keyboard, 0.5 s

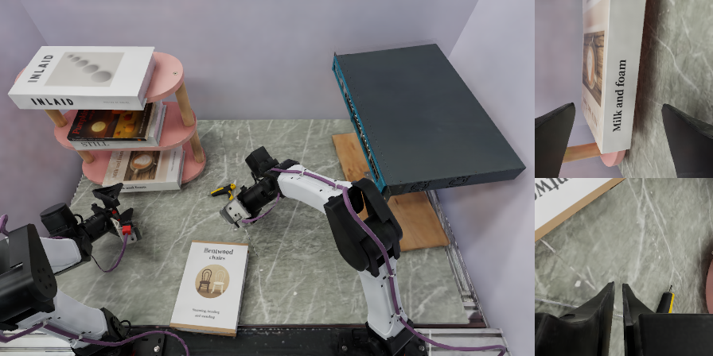R -109 774 409, -77 58 -28, -61 -51 61, 8. L -407 765 455, 53 29 80, 12 91 -41, 83. Camera 844, -1 82 57, 100 1 0

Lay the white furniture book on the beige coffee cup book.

R> a28 r1 s10 k10 q1 l8 x7 L> d60 r11 s25 k10 q1 l6 x1
